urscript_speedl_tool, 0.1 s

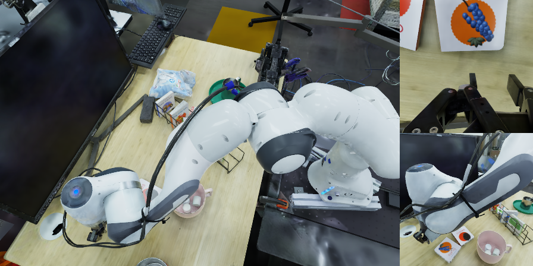R -308 909 205, -11 99 3, -21 0 -98, 44. Camera 972, 0 85 52, 100 0 0

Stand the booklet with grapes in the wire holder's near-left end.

speedl(in_tool([0.000, -0.001, -0.005, -0.03, 0.03, 0.01]), a=5)
rq_move(127)
